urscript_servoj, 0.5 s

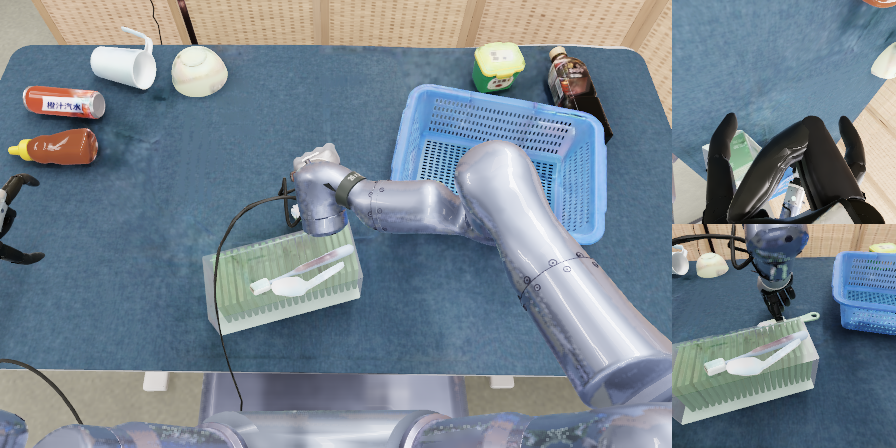R joints 93 -113 36 -55 35 57 -112, 452 17 15, -33 19 -92, 92 26 -28, 32, tips -30 96 112, -50 122 134, -46 76 90, -56 72 72, -63 75 50. L joints -8 -66 -4 -93 81 81 5, 348 435 158, 40 -53 -75, 89 5 45, 96, tips 30 74 132, 43 155 136, 39 78 82, 46 78 64, 56 80 46. Camera -2 -6 795, 47 -1 -88, -2 -100 0
servoj([1.6313, -1.9668, 0.6365, -0.9591, 0.6100, 1.0029, -1.9550]) # right
rq_move(170) # right
set_thumb([-0.030, 0.096, 0.112]) # right
set_index([-0.050, 0.122, 0.134]) # right
set_middle([-0.046, 0.076, 0.090]) # right
set_ring([-0.056, 0.072, 0.072]) # right
set_little([-0.063, 0.075, 0.050]) # right
servoj([-0.1326, -1.1502, -0.0635, -1.6298, 1.4117, 1.4204, 0.0823]) # left
rq_move(0) # left
set_thumb([0.030, 0.074, 0.132]) # left
set_index([0.043, 0.155, 0.136]) # left
set_middle([0.039, 0.078, 0.082]) # left
set_ring([0.046, 0.078, 0.064]) # left
set_little([0.056, 0.080, 0.046]) # left

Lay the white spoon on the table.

servoj([1.6534, -1.8568, 0.6764, -1.0864, 0.6801, 1.0868, -1.9864]) # right
rq_move(151) # right
